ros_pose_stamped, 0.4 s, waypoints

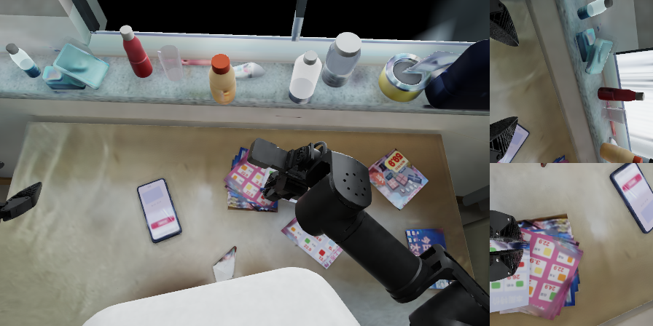R 413 -56 59, 8 37 -93, 98 -22 0, 8. L 374 444 236, 74 -32 -59, -39 -92 1, 92. Camera 159 -12 895, 36 2 -93, 5 -100 0
right_pose: {position: {x: 0.4133, y: -0.0560, z: 0.0590}, orientation: {x: -0.766, y: -0.613, z: -0.148, w: 0.122}}
right_gripper: {position: 0.0083}
left_pose: {position: {x: 0.3738, y: 0.4442, z: 0.2363}, orientation: {x: 0.873, y: -0.177, z: 0.445, w: 0.094}}
left_gripper: {position: 0.0924}

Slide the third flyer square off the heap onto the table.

right_pose: {position: {x: 0.4379, y: -0.1470, z: 0.0478}, orientation: {x: -0.769, y: -0.610, z: -0.148, w: 0.121}}
right_gripper: {position: 0.0000}
